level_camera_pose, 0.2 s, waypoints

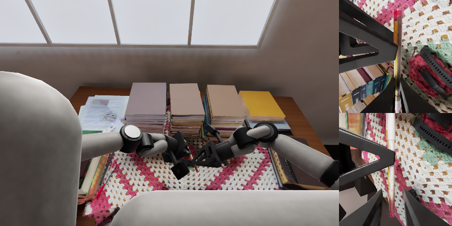R 100 549 288, -77 63 -4, 62 77 18, 26. L 71 549 329, 68 71 20, -68 71 -20, 5. Base. Camera 672, 0 72 69, 100 0 0
R525637322423563496562577518026 L518637332568571520432571480005 B500500500

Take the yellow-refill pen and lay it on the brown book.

R523639322422563497561577518000 L518637332567571519432570480000 B499500500
